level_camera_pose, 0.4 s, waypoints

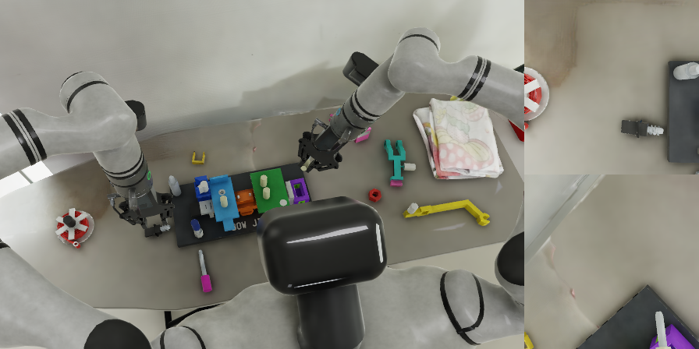R 88 764 437, -38 93 1, 81 33 -48, 12. L -193 737 308, 0 100 -1, 97 0 22, 29. Camera 870, 0 88 48, 100 0 0
R522691359462593501581533452012 L452684327500600499597500522029

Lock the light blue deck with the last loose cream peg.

R502665355432571484552533421000 L452684327500600499597501522029
